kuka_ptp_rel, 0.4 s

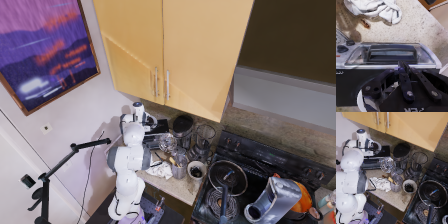R joints 86 -10 -58 -124 -10 122 -4, 479 236 265, 5 4 -100, -58 81 0, 0. Camera -270 -412 1354, 67 36 -66, 47 -88 0

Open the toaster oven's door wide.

PTP_REL {A1 1.21, A2 2.78, A3 -2.37, A4 -4.26, A5 2.29, A6 6.09, A7 -1.80}
GRIP(0.1)
